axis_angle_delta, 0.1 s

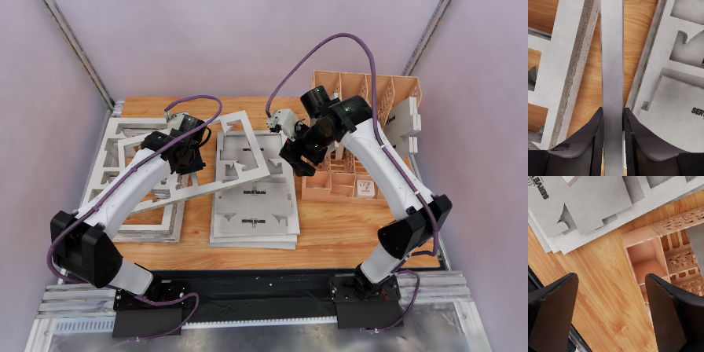R 285 -123 252, 19 41 -89, 90 -43 -1, 62. L 327 187 183, 55 14 -82, 26 -96 1, 13. Camera -139 5 936, 49 -3 -87, -4 -100 2

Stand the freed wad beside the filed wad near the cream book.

right position: -1.8 0.6 -0.5; rotation: -0.01 0.09 1.00 12.0; gripper: 6.3
left position: 1.1 3.2 0.6; rotation: 0.16 -0.14 0.98 19.1; gripper: 0.0
